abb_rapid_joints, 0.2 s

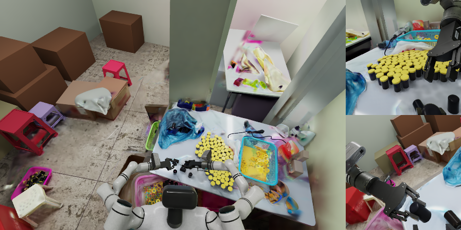R joints 30 85 -119 -65 -56 -55 119, 387 -74 151, 21 83 -51, 78 -46 -43, 49. L joints -26 -100 118 65 61 42 -80, 399 8 126, 34 -85 -41, -94 -30 -16, 28. Camera -114 29 1328, 63 1 -78, 5 -100 3
T_ROB_R: MoveAbsJ [30.5,85.2,-119.2,-64.8,-55.7,-55.1,119.3], vmax, fine, tool0;
T_ROB_R: g_MoveTo 48.5;
T_ROB_L: MoveAbsJ [-26.0,-100.0,118.0,65.1,61.0,41.8,-79.5], vmax, fine, tool0;
T_ROB_L: g_MoveTo 28.4;

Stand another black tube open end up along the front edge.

T_ROB_R: MoveAbsJ [31.9,85.2,-118.2,-61.6,-53.7,-58.6,118.8], vmax, fine, tool0;
T_ROB_R: g_MoveTo 50.0;
T_ROB_L: MoveAbsJ [-25.2,-100.7,116.8,65.6,62.9,42.4,-77.5], vmax, fine, tool0;
T_ROB_L: g_MoveTo 0.2;
